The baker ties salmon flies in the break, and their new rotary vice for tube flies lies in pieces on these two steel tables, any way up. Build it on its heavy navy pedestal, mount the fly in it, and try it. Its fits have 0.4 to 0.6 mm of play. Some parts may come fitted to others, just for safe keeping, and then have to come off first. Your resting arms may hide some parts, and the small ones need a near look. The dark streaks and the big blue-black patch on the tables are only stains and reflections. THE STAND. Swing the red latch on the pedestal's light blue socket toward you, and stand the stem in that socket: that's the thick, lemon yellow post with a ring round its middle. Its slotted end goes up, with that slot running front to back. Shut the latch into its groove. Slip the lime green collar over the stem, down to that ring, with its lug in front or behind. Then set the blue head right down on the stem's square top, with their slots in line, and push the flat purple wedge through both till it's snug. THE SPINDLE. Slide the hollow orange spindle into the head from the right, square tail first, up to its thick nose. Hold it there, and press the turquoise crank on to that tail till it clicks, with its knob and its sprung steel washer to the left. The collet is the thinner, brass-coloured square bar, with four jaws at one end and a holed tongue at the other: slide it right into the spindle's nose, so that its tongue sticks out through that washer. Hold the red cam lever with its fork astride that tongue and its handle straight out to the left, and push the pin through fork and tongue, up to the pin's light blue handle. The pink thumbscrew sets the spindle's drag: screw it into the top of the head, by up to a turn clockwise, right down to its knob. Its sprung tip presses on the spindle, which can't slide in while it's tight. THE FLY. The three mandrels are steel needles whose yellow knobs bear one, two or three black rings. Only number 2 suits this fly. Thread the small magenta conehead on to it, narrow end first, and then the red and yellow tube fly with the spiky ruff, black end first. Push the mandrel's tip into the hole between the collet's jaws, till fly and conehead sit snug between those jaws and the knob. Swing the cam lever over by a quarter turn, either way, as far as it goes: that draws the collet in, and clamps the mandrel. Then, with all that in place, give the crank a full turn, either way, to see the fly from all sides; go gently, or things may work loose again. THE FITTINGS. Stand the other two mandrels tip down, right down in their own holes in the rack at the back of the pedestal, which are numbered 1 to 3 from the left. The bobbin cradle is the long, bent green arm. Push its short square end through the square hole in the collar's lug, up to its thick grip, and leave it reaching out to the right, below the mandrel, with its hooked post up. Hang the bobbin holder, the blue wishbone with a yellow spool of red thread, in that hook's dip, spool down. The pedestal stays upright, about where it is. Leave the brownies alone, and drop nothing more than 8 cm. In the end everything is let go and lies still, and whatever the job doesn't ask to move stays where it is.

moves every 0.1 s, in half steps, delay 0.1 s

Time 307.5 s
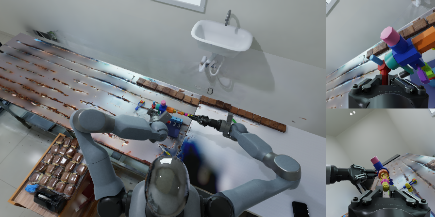C557 R545765408406504535531554578014e638720305 L487767423493557582567564462014e424672341

R494498501 L494502503500530500490
R494498501 L495500505500530498490
R494498499 L496500503500530498490e448494457
R494498499 L496500503500530500490e457490455
R494500501 L497500505500532500490
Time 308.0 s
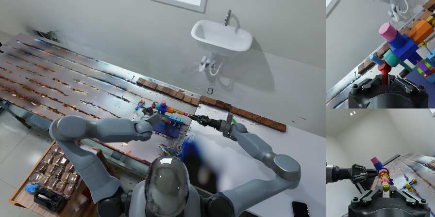C557 R545765408406504535531554578014e638720305 L487767424513556581556564447014e409673333

R494500501 L499500504500532498490
R494498499 L499500506500530498490
R494498499 L499500506500530498490
R494498499 L499500506500530498490
R494498499 L501500506500530498490
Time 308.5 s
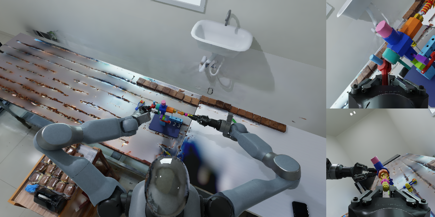C557 R545765408406504535531554578014e638720305 L487767425536556574538564433014e398675324

R494498499 L501500506500530498490
R494498499 L501500504500530498490
R494498499 L501500504500530498490
R494498499 L501500506500532498490
R494498499 L503500506500532498490
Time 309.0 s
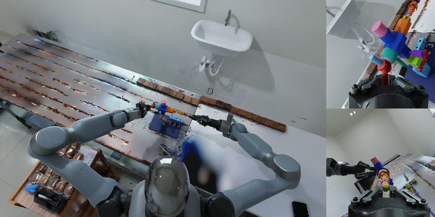C557 R545765408406504535531554578014e638720305 L487767426555556562519563425014e392678320

R494498499 L503500508502532498490
R494498499 L503500508502532498490e492526517
R494498499 L503500506500530498490e497526521
R494498499 L503500506500530498490
R494498499 L505500507502532498490
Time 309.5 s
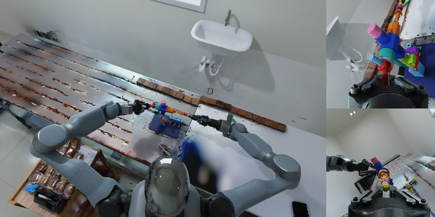C557 R545765408406504535531554578014e638720305 L487767427571555544499563423014e392683324

R494498499 L505500507502532500490
R494498499 L505500507500532500490
R494498499 L505500507500532500490
R494498499 L505500505502518498490e501532524
R494498499 L503500504e491524507
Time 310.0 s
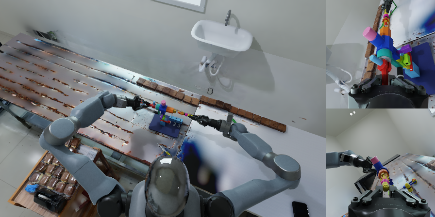C557 R545765408406504535531554578014e638720305 L487767428580555524478564426014e395687332

R494498499
R494498499
R494498499
R494498499
R494498499
R494498499
R494498499
R494498499
R494498499
R494498499
R494498499
R494498503500496500490 L504502499
R497500505500494502490
R499500506502494502490 L504500499
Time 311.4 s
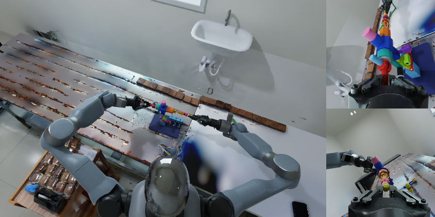C557 R545765408406504533530554579014e638720306 L488767428581554523478564426014e394690333

R499500506 L504500497e486522500
R495498507 L504500497e484526498
R493498505 L504502497
R490498503 L504500497
R488498504 L504500497
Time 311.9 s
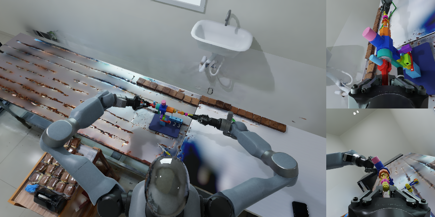C557 R546765409405503532528554579014e637720308 L488767428581554523478564426014e392692332

R490498503 L504500497e492516499
R490498503 L504500497e492516499
R490498503 L504500497
R490498503 L504500497
R490498503 L504500497
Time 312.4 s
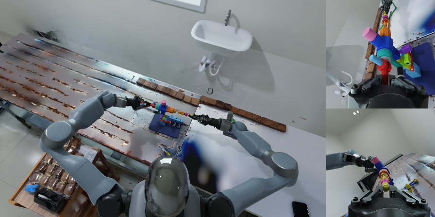C557 R546765409405503532528554579014e637720308 L488767428581554523478564426014e391694332

R490498503 L504500497
R490498503 L504500497
R490498503 L504500497
R490498503 L504500497
R490498503 L504500497
R490498503 L504500497
R490498503 L504500497
R490498503 L504500497
R492498503 L504500497
R494498503 L506500497
R498498502 L506500497
R500498500 L508500497
R502498500 L507500495e490518499
R504498499 L507500495e490522499
L506502497
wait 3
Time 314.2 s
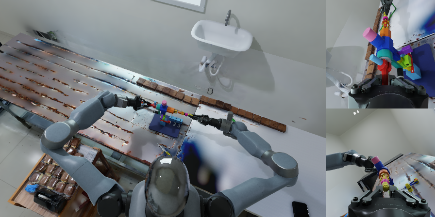C557 R546765409405503531528554580014e637720308 L489767428581554523478564427014e390696332

hold
R500498502
R496498503
R494500503
R490500503
R490500503
R490500503
R492500503
R494500503
R496500501
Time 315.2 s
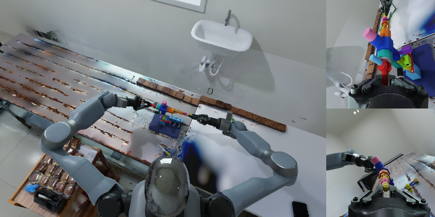C557 R545765410405503531528553580014e636720309 L489767428581554523478564427014e390696332

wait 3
R496500501
R494500501
R494500501
R494500501
R494500501 L497502496500488500490
R494500501 L495502495500474500490e467512462
R496500503 L499500490500468502490e462512457
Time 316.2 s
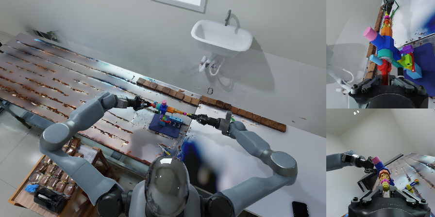C557 R544765410405503531528553580014e636720309 L488768428580554528483564425014e388696330

L500500488500470502490
R498500502 L500498488500472502490
R498500502 L500500488500470500490
R498500502 L502500488500470500490
R498500502 L502500486500470502490
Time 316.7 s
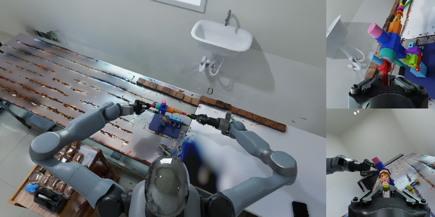C557 R543765410405503531528553580014e636720309 L487768427566554552507564424014e382697321

R496502503 L502498488500470502490
R496502503 L502498488498472500490
R496500503 L502498488498472500490
L502498488500470502490
L505498489502470502490
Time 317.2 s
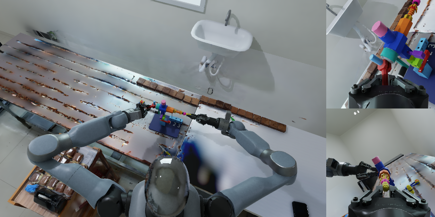C557 R543765410405503531528553580014e636720309 L487768426550555566526564427014e382696321

R496502503 L507498489500472502490
R496502503 L507498491500472502490
R496502503 L505498491500472502490
R496502503 L507498491500472502490e552458539
R496502503 L507498493500470502490e564446542
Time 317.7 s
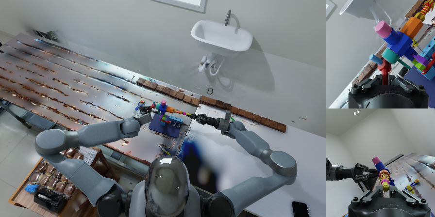C557 R543765410405503531528553580014e636720309 L487768425529556578545564438014e389694329

R496502503 L507496493500472502490
L507498493500472502490
L509498495500472502490e580456539
L510498497500472500490e591444534
L510496497500472502490
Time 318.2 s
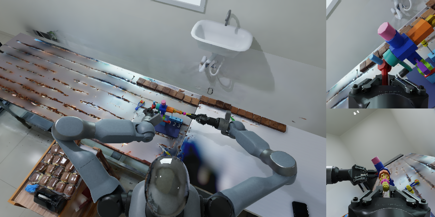C557 R543765410405503532528553580014e636720309 L487768423505556583560565453014e407683340

L510496497500472502490
L510498499500470500490
L510498499500470500490e599462515
L512498500500470500490e602458508
L510496501500472500490
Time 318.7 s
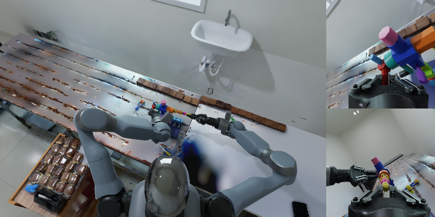C557 R543765410405503532528554580014e636720310 L488767422478555580570566473014e430675346

L508498503500484500490
L507498505
L506498503
L506498503
L506498503
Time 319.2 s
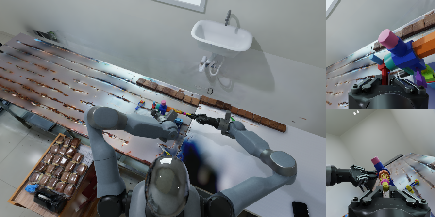C557 R543765410405503532528554580014e636720310 L488767422472555579572566479014e439673347

L506498503
L506498501
L506498501
L504498501
L504498501
L504498501
L504498501
L504498501
L504498501
L504498501
R496500501500498500514 L504498501500502498514
R496500501500498500512 L504498501500502498512
R496502499500498500509 L504498499500500500510
R504504497 L492500499
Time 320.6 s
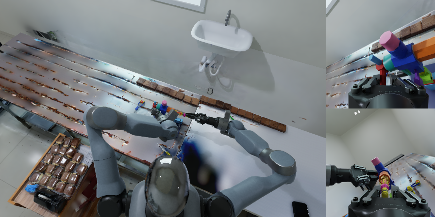C557 R542764411405503531527553580023e636720310 L490767422474556579573565477023e438674348

R504504497 L492500501
R504504499 L494500501
L496500501
R529500490 L505484477
R556498480 L514468452
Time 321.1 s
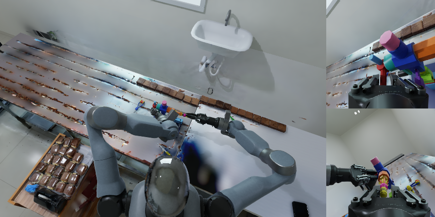C557 R543765410405503530527553580024e636720310 L489767421473556578572566478025e438673347

R551498491 L519472461
R528498496 L517476465502504488500e496466468
R515496494 L518474457503504475500e472462459
R518498496 L518470457504506469500
R514498496 L517484463502508467500
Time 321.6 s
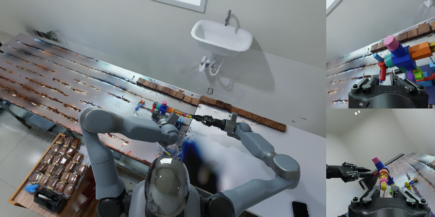C557 R552765407405503531527554580024e638720305 L493759411481557580579557478025e435667341

R513498492 L514498472501508465500
R517496490 L515510478503508463500
R520496483 L514524482501508465500e442522490
R522496481 L512536482499508466500e447528495
R523498479 L511538488501506465500
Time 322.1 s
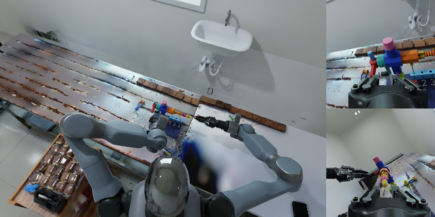C557 R556765404405503531528553580024e639720302 L497760407505558582592530474025e418671337

R521498479 L509546489501506465500
R520498481 L509546491500508468500
R516496484 L507540491498506474500
R512496486 L505532493499504480500
R507496491 L505520495500502488500
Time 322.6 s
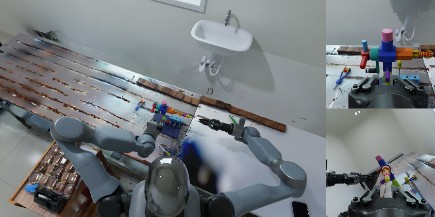C557 R562765400405503531528554580024e641720297 L500768406525552582595504469025e405681337

R505498493 L502516500499500492500
R505496493 L506512503499502494500
R505498493 L505514505
R505496493 L505510505501500496500
R503498494 L505508505501502494500
